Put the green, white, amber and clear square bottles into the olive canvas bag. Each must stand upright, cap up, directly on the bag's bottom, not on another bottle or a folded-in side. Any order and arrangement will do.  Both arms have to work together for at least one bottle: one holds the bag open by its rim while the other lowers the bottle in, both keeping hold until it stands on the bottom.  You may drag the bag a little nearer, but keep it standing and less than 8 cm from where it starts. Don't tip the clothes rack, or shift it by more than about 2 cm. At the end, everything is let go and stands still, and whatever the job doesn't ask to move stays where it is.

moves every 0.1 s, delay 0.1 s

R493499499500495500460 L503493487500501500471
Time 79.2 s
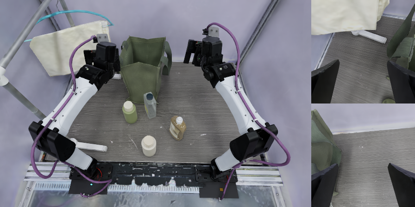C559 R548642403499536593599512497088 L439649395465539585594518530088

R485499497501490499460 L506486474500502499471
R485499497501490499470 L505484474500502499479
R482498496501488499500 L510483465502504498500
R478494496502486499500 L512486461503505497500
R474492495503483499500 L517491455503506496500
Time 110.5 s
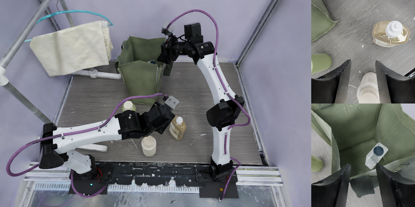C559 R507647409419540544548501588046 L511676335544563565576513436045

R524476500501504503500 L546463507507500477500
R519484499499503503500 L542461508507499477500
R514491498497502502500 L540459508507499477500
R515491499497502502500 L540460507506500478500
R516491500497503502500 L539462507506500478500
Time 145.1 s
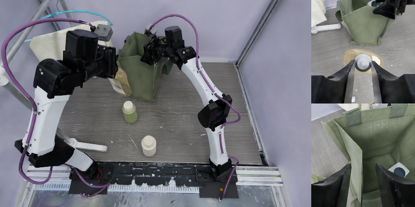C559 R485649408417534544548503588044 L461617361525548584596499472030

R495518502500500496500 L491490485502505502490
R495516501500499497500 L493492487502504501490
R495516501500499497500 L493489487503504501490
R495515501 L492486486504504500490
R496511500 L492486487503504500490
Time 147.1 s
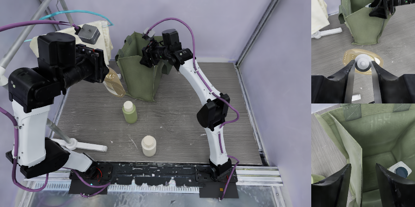C559 R483654409418537543547501588044 L457611354531544585594501465030

R500498499
R500498500
R500498499 L501502502
R500498499 L501502502
R500498499 L501502502
R500498500 L501502502
R501498500 L501502502
L501502502
R500498499 L501502501
R500498499 L501502501
R500498499 L501502501
L501502501
L501502501
L501502502
R497499488501500498490 L501502501
R495500476503500496490 L501501501
R494501464509501493492
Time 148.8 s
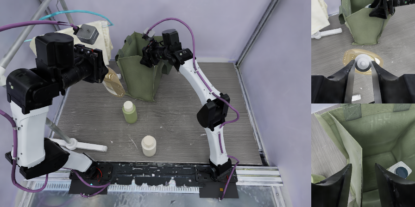C559 R483656407419539543548502588035 L456611353531543585594501465030

R493495455516501491500
R495492456525501493500
R499492463531501496500
R503499471533501499500
R504503477534501500500
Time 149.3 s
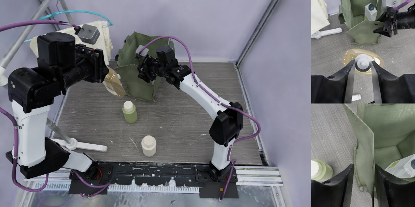C559 R481660386421539547543480588034 L457611354531544584594501465030

R502505480534500502500
R500505478534499503500
R499503477534498504500
R499500478533498504500
R499495485527499504500
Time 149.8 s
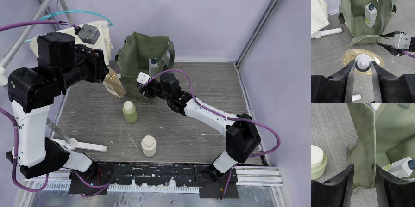C559 R482668374418522553538451579034 L457611354531544584594501465030

R500494488523500504500
R501494490520501504500
R502496488518500504500
R501498487515500503500
R502496491512500503500
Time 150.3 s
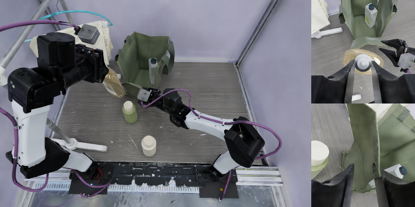C559 R482670369416509554537436568034 L456611354531544585594501465030

R502497492510500502500
R502498492509500502500
R502500490509500502500
R501503489509500501500
R502503491507500501500
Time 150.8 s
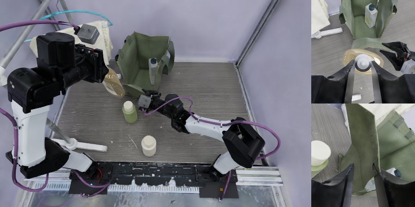C559 R482670366415502553537430562034 L456611354531544585594501466030

R502501494505501501500
R502501497503501501500
R502501498
R502503497
R502505497
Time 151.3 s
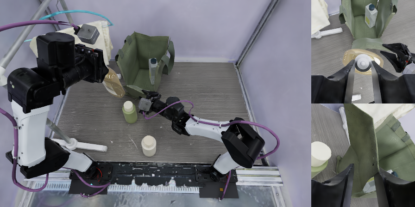C559 R482669365415499553537428559034 L456611354531544585594501466030

R501505498
R501503499
R501501501
hold
hold
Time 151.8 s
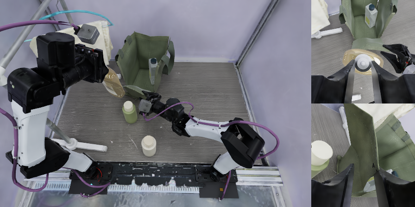C559 R482670365415499553538428558034 L456611354531544585594501466030

hold
R500502500500500499466 L506499514502499499490
R500501500500500499466 L513498527504499499490
R500501500500500499478 L514498529504499499490
L519497538506499498490
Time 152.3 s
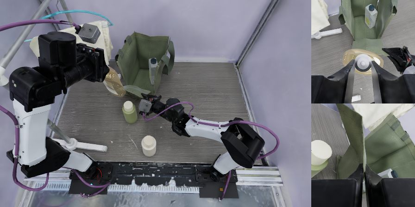C559 R482670365416499554538428558003 L458611357530543585594501466030

L521496543507499497490
L521494548508499497490
L517493540508499498490
L517498541507500498490
L516499540507500498490
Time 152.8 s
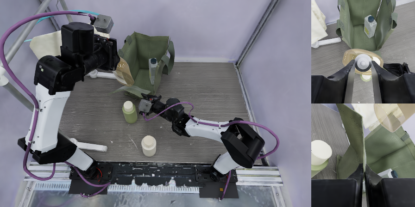C559 R482670365416499554538428558003 L466613371530540587594501467030

L516501544507500498490
L514501538506501498490
L514510539503502499490
L513517537
L513520538501503499490
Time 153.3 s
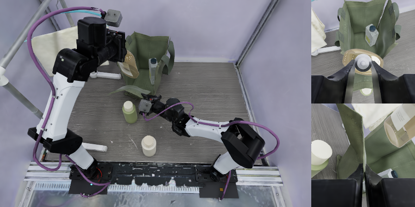C559 R482670365416499554538428558003 L469617384528538588595501470030

L512516531501503499490
L513517532500503499490
L512519532500504499490
L511523534500504499490
L508519528500503499490
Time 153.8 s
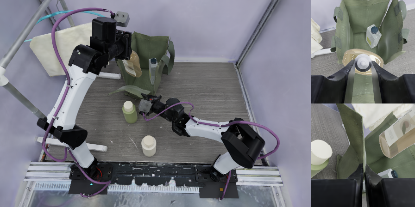C559 R482670365416499554538428558003 L472627395527542587595501470030

L509522529499503500490
L510522530499504500490
L511524534499504500490
L509517528500504499490
L508515527501504499490
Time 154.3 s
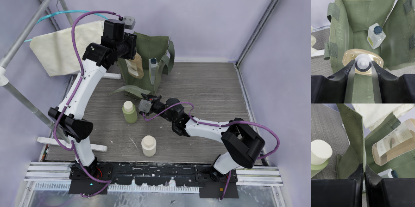C559 R482670365416499554537428558003 L475641407525550583596502471030

L508511526502504498490
L508510529503504498490
L507505525503504498490
L508511526502503498490
L507514525502503498490
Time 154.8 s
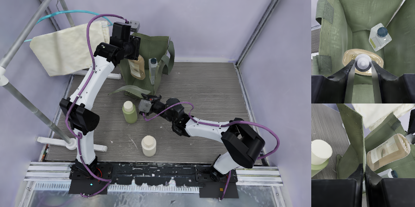C559 R482670365416499554537428558003 L477652416524554581595502470030

L508517527502504498490
L507510522503504498490
L507514522502504498490
L507515522502503498490
L507517525503503498490
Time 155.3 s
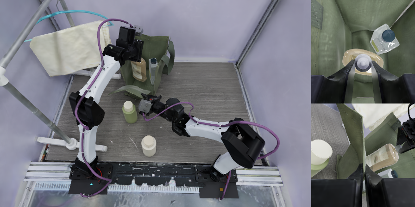C559 R482670365416499554537427558003 L478664424523557578595502470030

L506512521503503498490
L505515518502503498490
L504514514501504498490
L504512513501504498490
L503513512501504499490
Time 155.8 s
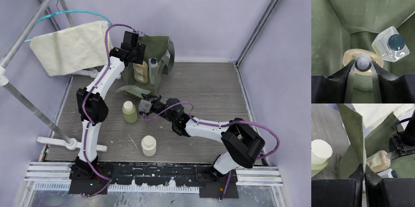C559 R482670365416499554537427558003 L480675430523559577596501470030

L503511509501503499490
L502509506501503499490
L502505503501503498490
L502505502501503498490
L501508501500503499490
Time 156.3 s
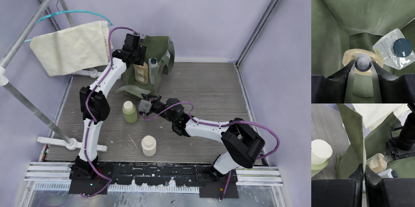C559 R482670365416500554537427558003 L481680433523559577595502470030

L500509500500503499490
L500509499500503499490
L500511499499503499490
L499512496498503500490
L498512493496503500490
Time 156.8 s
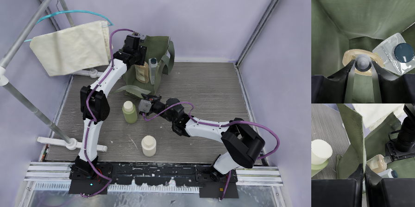C559 R482670365416500554537427558003 L481681435524556579595501470030

L498512492496503501490
L498512490495503501490
L497512490495503501490
L497512489494503501490
L497512490494503501490
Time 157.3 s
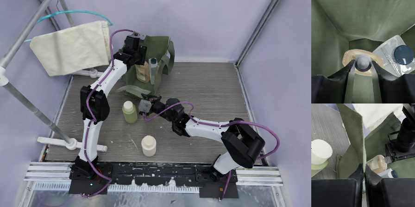C559 R482670365416500554537427558003 L481681436525555580595501470030

L497512490494503502490
L498512490494502502490
L498511491494501502490
L498511491494501502490
L498511492494500502490
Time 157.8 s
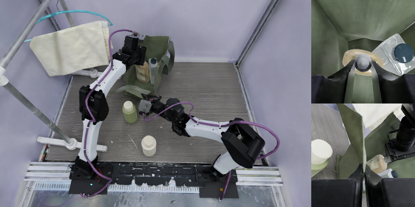C559 R482670365416500554537427558003 L481681435527555579595500468030

L498511492495500502490
L498511492495500502490
L498511493495500502490
L498510494495500502490
L499510495496500502490
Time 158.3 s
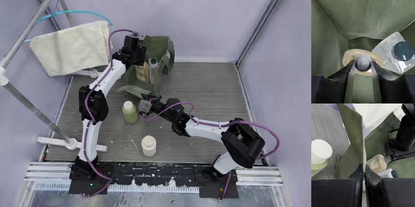C559 R482670365416500554537427558003 L481681435527556579595500468030

L499509496497500501490
L499508497497500501490
R500500500500500501531 L499508497497500501527
R500500500500500501531 L500508497497500501527
R500500500500500501527 L500506499499500501523
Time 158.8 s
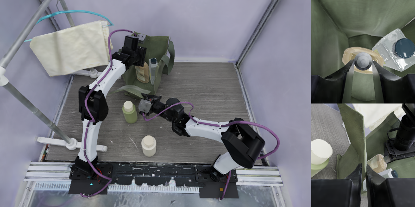C559 R482671365416500554537428558031 L480685431525562574595501468054

L504494509505500498500
L504493511506499498500
L504493511506499498500
L504493511506499498500
L503480504506500498500
L502467496505500498500
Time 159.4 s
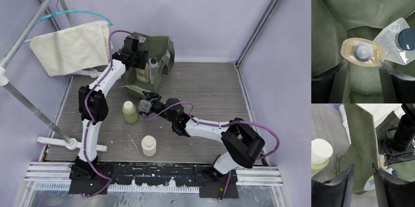C559 R482670365416500554537428558033 L480685431525562574594500467056

L502467494505500498500
L502455488505499498500
L504442481506499498500
L505429475506499498500
L505429480508499497500
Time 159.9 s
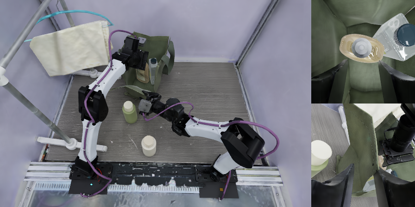C559 R482670365416499554538428558033 L480684428525565572594501467056

R501502499 L502436487509498496500
R500502499 L496443480508497497500
R501502499 L492448472506497497500
R501502499 L491445463505497498500
R500502499 L494449468505497497500
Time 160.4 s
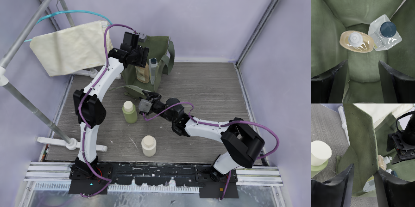C559 R482670365416499554538428558033 L480671420526563573594501465056

R500502499 L492452467506497497500
R500502499 L488461464504497498500
R500502499 L483468457502497499500
R500502499 L487467468504497498500
R500499504496501499500 L486464466505497497500
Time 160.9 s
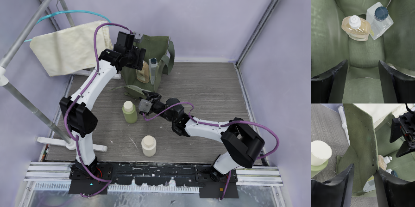C559 R482670365416499554538428558033 L477662408526562574594502465056

R500495509493501499500 L485465464505497497500
R499492514490502499500 L482469458503497498500
R499488514491502500500 L486471467503497498500
R499483519489503500500 L484471467504497498500
R500484522486503500500 L482475465503497498500
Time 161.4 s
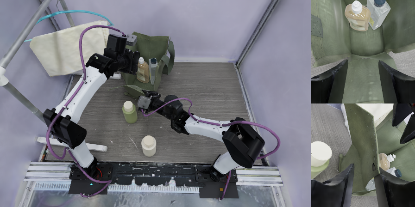C559 R481669367416504555538433563033 L472653395527560575594501465056

R500482526483503499500 L478480458502497499500
R500487521486503499500 L482479466503497498500
R500493520484502498500 L481477466504498498500
R499497519482502497500 L479480466503498498500
R499493524480502497500 L476485461
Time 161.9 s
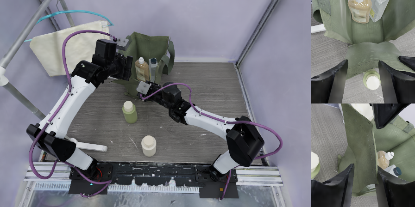C559 R481663375419512557542444572033 L465650382527560575594501466056

R501493519484502498500 L481487469
R502493519483501498500 L485486466502501498500
R501494520480501498500 L487488463502503499500
R500491523480501498500 L488493461500504499500
R501488528477502499500 L499494457501509499500
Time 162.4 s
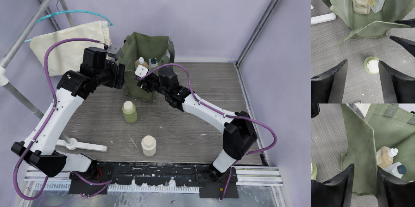C559 R480658384421523557545458579033 L459648369527560575594501465056

R502489529474501499500 L511496457501514499500
R502493521478501499500 L514500467500513500500
R505499520477500499500 L520505468500515500500
R507505516476499498500 L521509469500515500500
R505500518477499500500 L521511469500515500500
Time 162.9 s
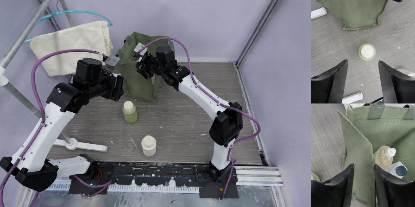C559 R479654396422535552547478586033 L462651355537562569587502452056

R508501518480499501500 L523509468501516498500
R510505512481499500500 L523508469502516497500
R509505509482498501500 L525512467502517497500
R507502505486498501500 L521505477503514497500
R508503499490498500500 L522503478504513496500
